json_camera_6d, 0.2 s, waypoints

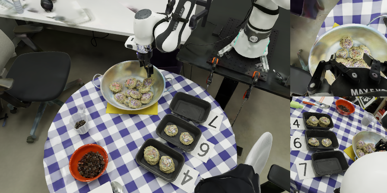R 0 -131 1148, 3 59 81, 43 72 -54, 84. Camera 958, 0 -60 -80
{"arm": {"position": [0.000, -0.131, 1.148], "rotation": [0.902, -0.362, 0.237, 0.432, 0.720, -0.543], "gripper": 0.084}}

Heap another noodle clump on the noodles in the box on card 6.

{"arm": {"position": [0.005, -0.130, 1.152], "rotation": [0.834, -0.442, 0.331, 0.552, 0.669, -0.498], "gripper": 0.084}}
